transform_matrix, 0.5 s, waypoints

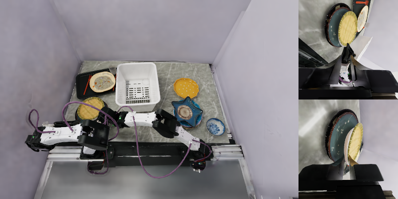R 230 305 76, 25 78 -58, 30 51 81, 14. L 134 398 164, 78 -8 -62, 62 -5 79, 32. Camera -174 17 959, 51 -3 -86, -1 -100 3
right matrix: -0.919 0.304 0.249 0.230 0.378 0.506 0.775 0.305 0.110 0.807 -0.580 0.076; gripper: 0.014
left matrix: 0.092 0.616 0.782 0.134 0.996 -0.051 -0.078 0.398 -0.008 0.786 -0.618 0.164; gripper: 0.032

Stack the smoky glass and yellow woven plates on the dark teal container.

right matrix: -0.940 0.279 0.198 0.224 0.316 0.491 0.812 0.314 0.129 0.825 -0.550 0.074; gripper: 0.000
left gripper: 0.031
